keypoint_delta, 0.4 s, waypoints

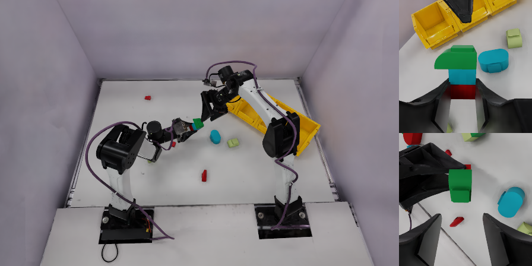R 43 771 539, -64 77 -1, 68 56 47, 54. L -18 836 529, 91 2 41, 38 29 -88, 31. Camera 931, 1 86 51, 100 -1 0

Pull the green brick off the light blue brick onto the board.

R465536495508508507504499503 L500501500488491527512509472
